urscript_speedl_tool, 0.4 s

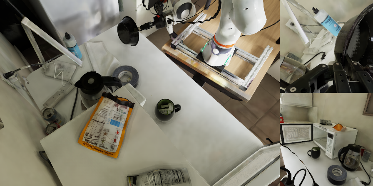R -19 767 803, -95 21 -25, -2 72 69, 11. Camera 922, 0 89 45, 100 0 0

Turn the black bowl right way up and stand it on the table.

speedl(in_tool([-0.035, -0.015, 0.007, -0.18, -0.38, -0.60]), a=5)
rq_move(255)
